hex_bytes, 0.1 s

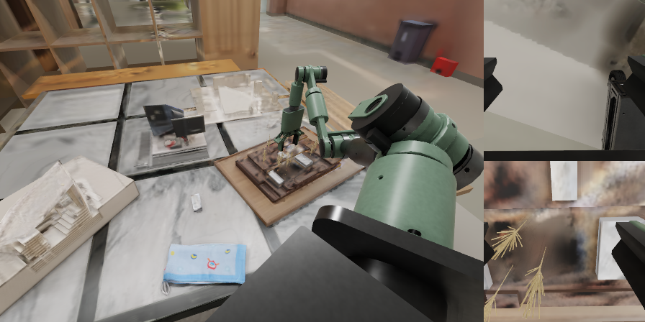R 211 634 847, 0 100 0, 85 0 53, 74. L -629 585 -34, 1 100 1, 74 -1 68, 75. Base. Head -44 40. Camera 757, 0 65 76, 100 0 0

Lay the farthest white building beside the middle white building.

7978D97C88098027DF024800800800800800800000800800800800800
